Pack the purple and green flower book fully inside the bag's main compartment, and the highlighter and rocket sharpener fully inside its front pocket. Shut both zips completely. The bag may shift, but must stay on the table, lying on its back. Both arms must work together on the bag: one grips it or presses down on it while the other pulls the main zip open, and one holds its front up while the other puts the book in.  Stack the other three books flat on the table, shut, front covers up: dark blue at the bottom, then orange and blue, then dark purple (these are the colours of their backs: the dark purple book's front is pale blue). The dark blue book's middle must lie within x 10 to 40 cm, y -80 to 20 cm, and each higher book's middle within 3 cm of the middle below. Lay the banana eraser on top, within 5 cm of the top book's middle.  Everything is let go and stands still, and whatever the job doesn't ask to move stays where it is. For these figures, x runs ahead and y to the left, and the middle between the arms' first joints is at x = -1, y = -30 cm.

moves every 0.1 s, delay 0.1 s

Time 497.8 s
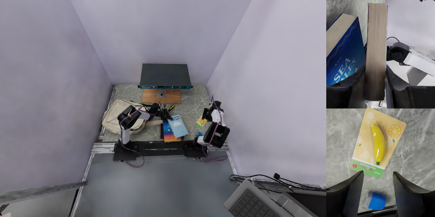C559 R605724356511594533595500468044 L524718351596528500528404506023

L469482493505478495490
L469483493506477495490
L480482498506483494490
L482481499506484494490
L485481499506485494490
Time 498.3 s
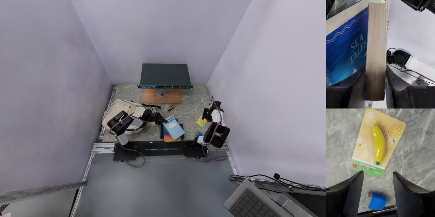C559 R605724356511594533595500468044 L512718346593530521529405511023

L482483494505485495490
L488482496505489494490
L490484498505490494490
L492486497505491494490
L491486495505491495490
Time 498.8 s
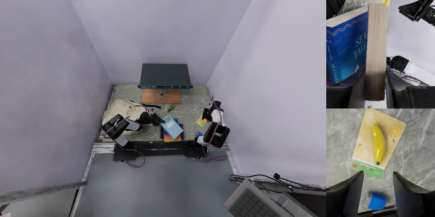C559 R605724356511594533595500468044 L506718345589531533528405514023

L491486495505492495490
L492487496504492495490
L492488496503492495490
L491489496504492495490
L493489497504493495490
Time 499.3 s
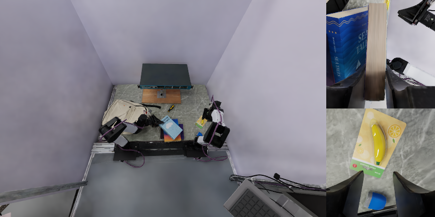C559 R605724356511594533595500468044 L503717342587530539527405515023

L495489499504495496490
L498489500504496496490
L498489501504497496490
L498489500504497496490
L499489499504497496490
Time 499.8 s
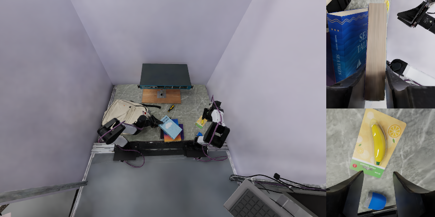C559 R605724356511594533595500468044 L502717342586530542526405515023

L499490499503498496490
L500490500503499496490
L501491502502499496490
L501492502502499496490
L501494501501500497490
